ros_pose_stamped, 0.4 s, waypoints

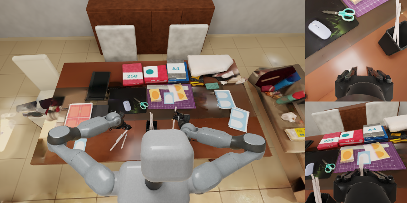R 541 -193 229, 79 12 -60, 4 -99 -16, 11. L 477 177 104, 25 -27 -93, -58 -81 8, 30. Camera -112 8 1414, 54 -2 -84, -3 -100 0
right_pose: {position: {x: 0.5408, y: -0.1932, z: 0.2293}, orientation: {x: -0.894, y: 0.018, z: -0.440, w: 0.079}}
right_gripper: {position: 0.0107}
left_pose: {position: {x: 0.4770, y: 0.1769, z: 0.1044}, orientation: {x: 0.937, y: -0.294, z: 0.166, w: 0.095}}
left_gripper: {position: 0.0298}

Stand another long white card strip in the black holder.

right_pose: {position: {x: 0.5311, y: -0.0359, z: 0.2812}, orientation: {x: -0.823, y: -0.088, z: -0.535, w: 0.167}}
right_gripper: {position: 0.0000}
left_pose: {position: {x: 0.4787, y: 0.2188, z: 0.0525}, orientation: {x: 0.952, y: -0.307, z: 0.018, w: 0.007}}
left_gripper: {position: 0.0303}
